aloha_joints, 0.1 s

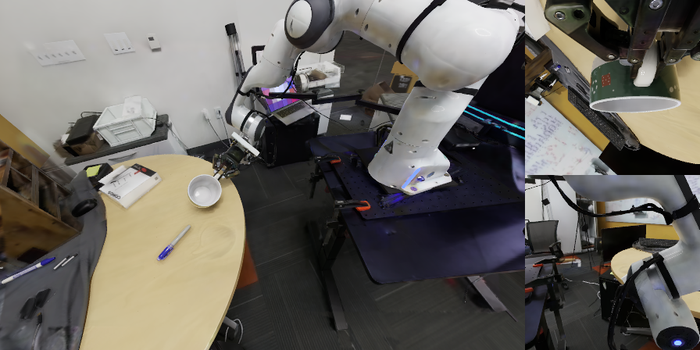R joints -51 70 16 -89 69 104 -14, 613 -132 77, 53 84 -9, -68 37 -63, 16. Camera 422 375 558, 1 -71 -70, -99 9 -10
[-0.890, 1.222, 0.287, -1.555, 1.210, 1.823, -0.249, 0.19]

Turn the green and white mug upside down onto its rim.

[-0.954, 1.154, 0.339, -1.667, 1.192, 1.874, -0.934, 0.00]
